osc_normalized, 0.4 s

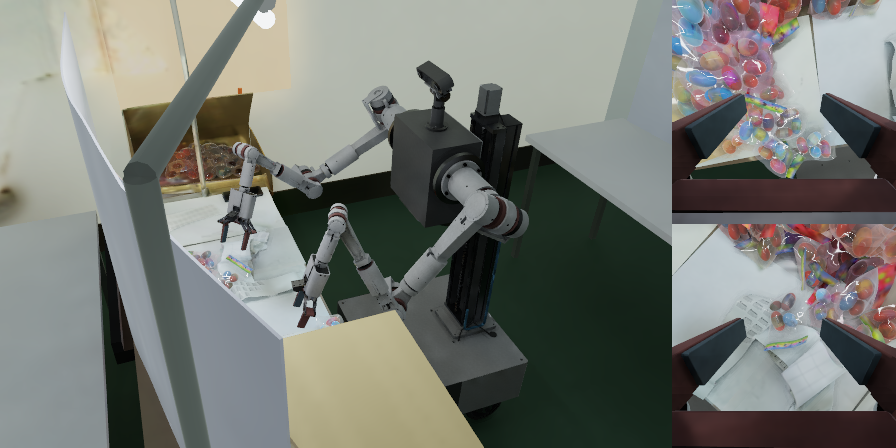R 700 -137 142, 34 29 -90, 65 -76 0, 78. L 597 286 166, 34 -5 -94, -15 -99 0, 78. Base. Camera 907 1477 1320, -28 -78 -56, -94 33 0

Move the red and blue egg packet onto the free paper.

[0.053, 0.032, -0.188, 0.003, -0.010, -0.018, -0.98, 0.000, 0.000, 0.000, 0.000, 0.000, 0.000, -0.99, 0.000, 0.000, 0.000]
